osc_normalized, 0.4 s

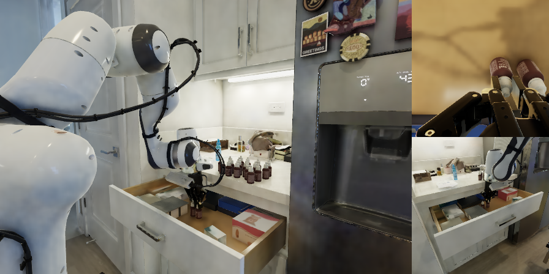R 643 -14 -127, 19 -7 -98, 38 92 1, 19. Camera -183 -369 278, 93 36 -12, 36 -93 0

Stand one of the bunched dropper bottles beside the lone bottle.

[0.003, 0.002, -0.001, 0.000, 0.000, 0.000, 1.00]
